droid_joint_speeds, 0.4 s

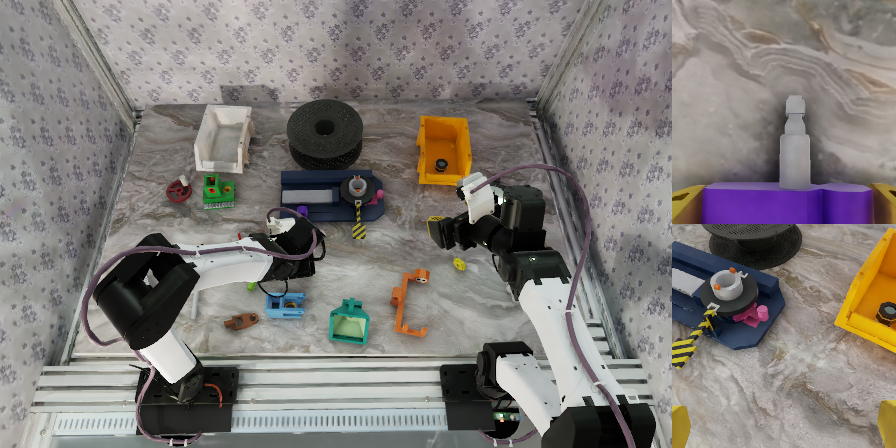R joints 3 51 37 -21 -23 -15, 290 -227 194, 74 41 -53, 49 -87 -1, 79. L joints -47 96 47 -23 -19 -49, 265 113 14, 43 3 -90, 12 -99 2, 62. Camera -161 -6 947, 49 1 -87, -1 -100 -1

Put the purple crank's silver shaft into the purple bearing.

[0.00, 0.00, 0.00, 0.00, 0.00, 0.00, 0.14, 0.01, -0.17, 0.13, -0.25, 0.02, 0.01, 0.46]
